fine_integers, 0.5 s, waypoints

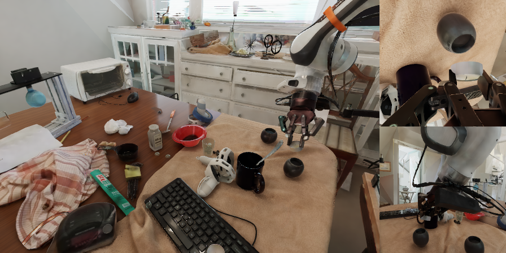R 364 -93 121, -9 60 -79, -93 23 29, 34. Camera 382 544 503, 45 -73 -51, -85 -52 0
36447,-9294,12137,-15825,22239,8299,3398

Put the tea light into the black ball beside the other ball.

34242,-8362,11293,-14777,19654,9907,1
